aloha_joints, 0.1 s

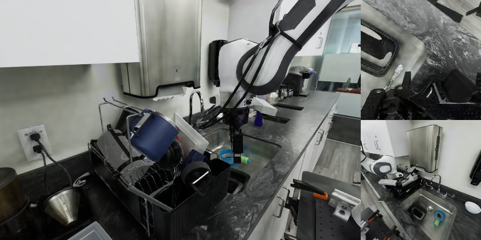R joints -32 -6 39 -152 7 140 -24, 387 44 162, -11 -1 -99, -40 91 4, 87. Camera 241 564 472, 54 -77 -34, -82 -57 -1
[-0.554, -0.110, 0.680, -2.656, 0.127, 2.443, -0.426, 1.00]

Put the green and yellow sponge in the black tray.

[-0.329, -0.216, 0.579, -2.714, 0.104, 2.414, -0.234, 1.00]
